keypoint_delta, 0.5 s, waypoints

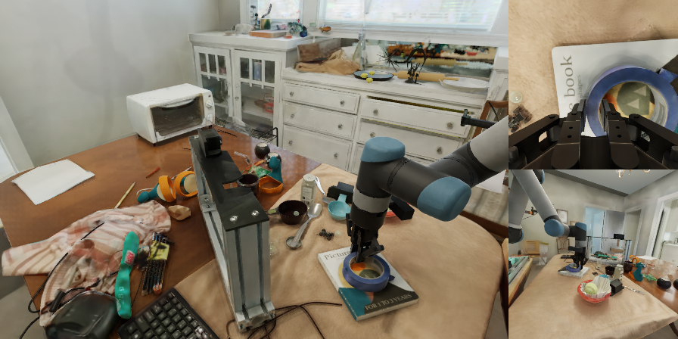R 245 550 502, -2 100 -1, 21 -1 -98, 18. Camera 594, -1 52 86, 100 3 0

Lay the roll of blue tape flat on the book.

R500500499496501522506500479
